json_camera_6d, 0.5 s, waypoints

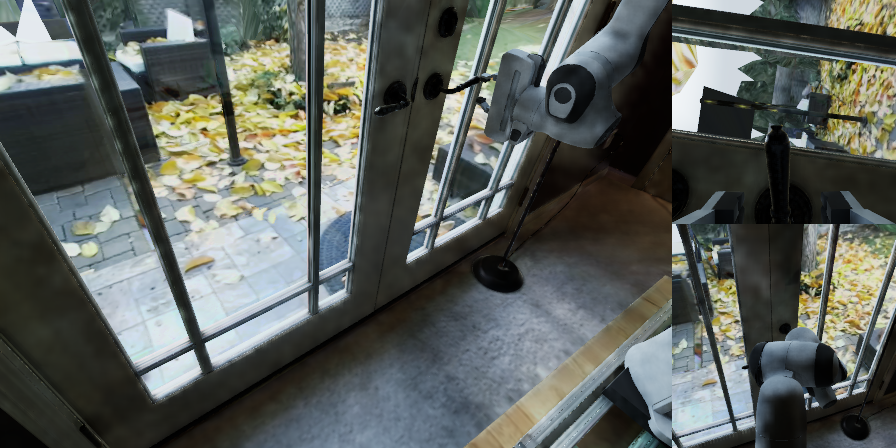R 357 -325 848, -59 -53 62, 7 72 69, 42. Camera 442, 3 -78 -62
{"arm": {"position": [0.357, -0.325, 0.848], "rotation": [0.807, -0.448, 0.385, 0.074, 0.723, 0.687], "gripper": 0.042}}

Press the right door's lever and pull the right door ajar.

{"arm": {"position": [0.337, -0.341, 0.871], "rotation": [0.806, -0.430, 0.406, 0.048, 0.732, 0.680], "gripper": 0.044}}
